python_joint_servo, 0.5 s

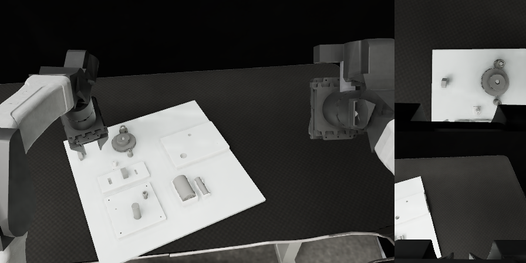R joints -1 72 72 -41 -1 0, 338 -254 228, 76 0 -65, -1 -100 -1, 23. L joints -8 115 98 -48 -12 -25, 447 206 89, 42 14 -89, 34 -94 1, 31. Camera -114 1 711, 69 -4 -72, -6 -100 0
right.servo_j([-0.018, 1.250, 1.262, -0.719, -0.016, -0.003])
right.gripper.move(0.023)
left.servo_j([-0.132, 2.012, 1.705, -0.840, -0.202, -0.436])
left.gripper.move(0.031)

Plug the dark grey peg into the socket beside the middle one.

left.servo_j([-0.045, 2.174, 1.920, -0.984, -0.099, -0.267])
left.gripper.move(0.032)
